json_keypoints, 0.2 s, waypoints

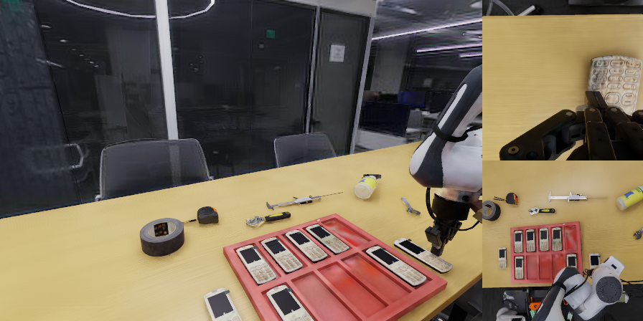R 325 -265 30, -1 0 -100, -1 100 0, 0. Camera 67 458 473, 86 -40 -31, -42 -91 0
{"arm": {"points": [326.3, -264.9, 150.3, 324.7, -275.1, 30.3, 324.5, -255.1, 30.3]}}

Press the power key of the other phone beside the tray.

{"arm": {"points": [326.3, -263.2, 152.5, 325.7, -272.7, 32.5, 325.5, -252.7, 32.6]}}
